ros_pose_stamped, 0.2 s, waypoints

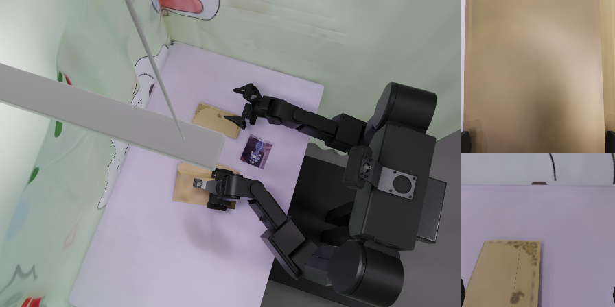R 451 -218 90, 94 1 -33, 1 -100 0, 99. L 423 75 23, 45 6 -89, 19 -98 3, 87. Camera 299 258 1334, 8 -24 -97, -95 -32 0
right_pose: {position: {x: 0.4509, y: -0.2180, z: 0.0896}, orientation: {x: -0.815, y: -0.002, z: -0.579, w: 0.004}}
right_gripper: {position: 0.0991}
left_pose: {position: {x: 0.4231, y: 0.0749, z: 0.0230}, orientation: {x: -0.968, y: -0.096, z: -0.231, w: 0.007}}
left_gripper: {position: 0.0868}

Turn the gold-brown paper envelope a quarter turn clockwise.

right_gripper: {position: 0.0990}
left_pose: {position: {x: 0.4201, y: 0.0748, z: 0.0249}, orientation: {x: -0.971, y: -0.096, z: -0.219, w: 0.009}}
left_gripper: {position: 0.0852}
